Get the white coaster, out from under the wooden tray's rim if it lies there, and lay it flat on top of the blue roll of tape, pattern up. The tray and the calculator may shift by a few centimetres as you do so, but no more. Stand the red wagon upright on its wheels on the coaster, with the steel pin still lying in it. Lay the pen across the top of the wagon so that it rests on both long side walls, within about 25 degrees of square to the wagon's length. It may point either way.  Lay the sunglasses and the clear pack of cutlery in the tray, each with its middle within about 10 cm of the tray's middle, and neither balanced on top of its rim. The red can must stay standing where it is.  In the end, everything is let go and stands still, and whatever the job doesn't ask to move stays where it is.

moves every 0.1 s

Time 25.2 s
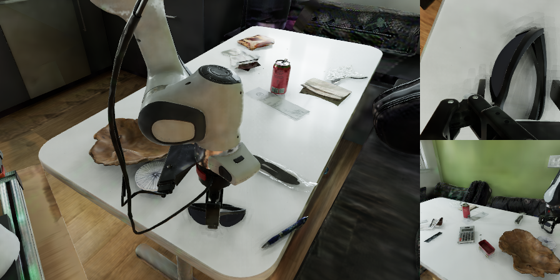C537 R506636363498600499509501600072e448476354

R503500499
R503501499
R503501499
R503501499
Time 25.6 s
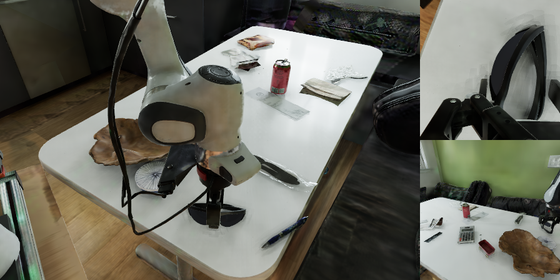C537 R507636363499600500509500600071e448476354

R501501499
hold
hold
hold
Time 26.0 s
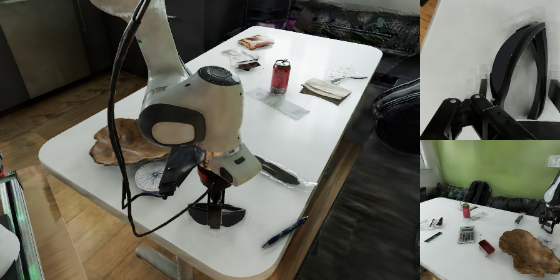C537 R507637363500600500509500600071e448476353

R498500499500500500460
R499500499500500500460
R499499499500500500463
R499499499500500500470
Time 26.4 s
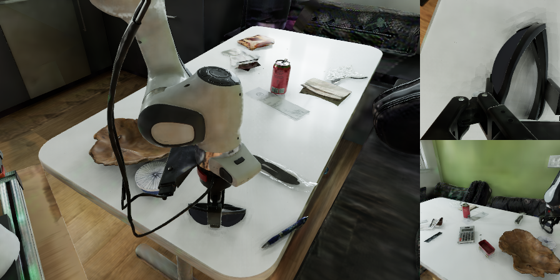C537 R507637363500600500509500600060e448476353

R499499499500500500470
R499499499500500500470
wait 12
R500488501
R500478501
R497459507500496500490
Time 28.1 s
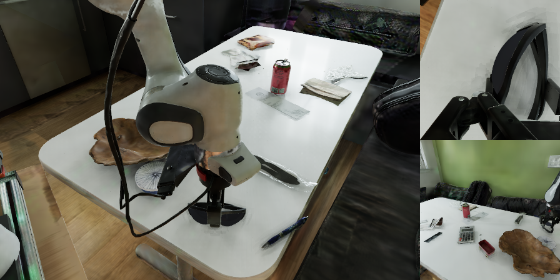C537 R507635362501600500509500600060e446474352

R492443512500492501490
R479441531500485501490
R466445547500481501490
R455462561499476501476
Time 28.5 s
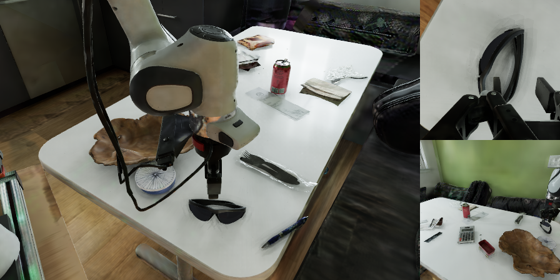C537 R503620372501600502492498600040e435466349

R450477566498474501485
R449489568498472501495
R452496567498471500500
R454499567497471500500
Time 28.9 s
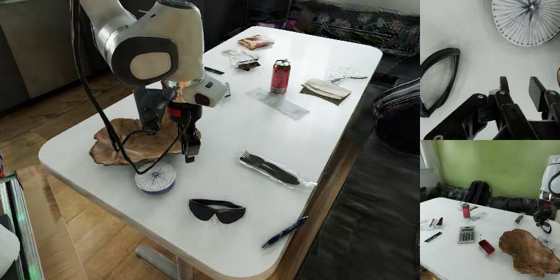C537 R488616394500600502464498593030e427463350

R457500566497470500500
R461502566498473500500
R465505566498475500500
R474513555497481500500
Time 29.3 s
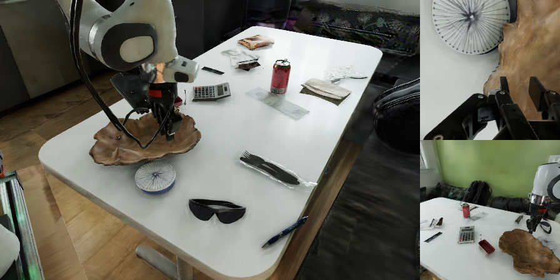C537 R473615413500600503440497580030e423464355

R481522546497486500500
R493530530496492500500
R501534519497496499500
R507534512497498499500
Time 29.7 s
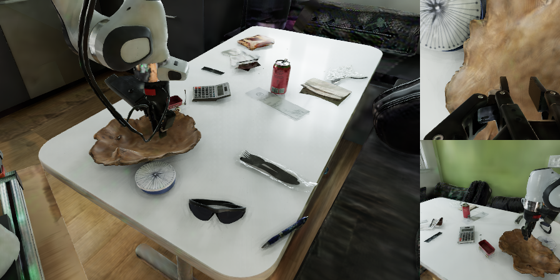C537 R468620420498600502433498575030e424467360

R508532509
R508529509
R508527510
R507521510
